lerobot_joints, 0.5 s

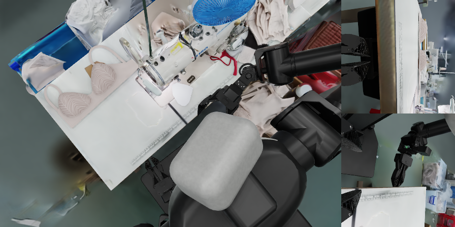R joints 13 -89 32 -130 -26 -7 38, 179 -136 102, -12 78 -62, 99 15 0, 72. L joints 26 18 -40 -60 -1 -58 39, 211 135 -62, 98 -11 -15, -11 -99 1, 8. Camera 156 56 1075, 14 -11 -99, -61 -79 0
{"right_j1.pos": 12.6, "right_j2.pos": -89.2, "right_j3.pos": 31.7, "right_j4.pos": -129.7, "right_j5.pos": -26.1, "right_j6.pos": -7.0, "right_j7.pos": 37.7, "right_grip.pos": 77, "left_j1.pos": 26.4, "left_j2.pos": 18.2, "left_j3.pos": -39.7, "left_j4.pos": -59.7, "left_j5.pos": -1.3, "left_j6.pos": -58.4, "left_j7.pos": 38.6, "left_grip.pos": 8}

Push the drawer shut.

{"right_j1.pos": 12.6, "right_j2.pos": -89.2, "right_j3.pos": 31.7, "right_j4.pos": -129.7, "right_j5.pos": -26.1, "right_j6.pos": -7.0, "right_j7.pos": 37.7, "right_grip.pos": 78, "left_j1.pos": 26.5, "left_j2.pos": 18.9, "left_j3.pos": -39.5, "left_j4.pos": -60.4, "left_j5.pos": -1.6, "left_j6.pos": -58.1, "left_j7.pos": 38.7, "left_grip.pos": 18}
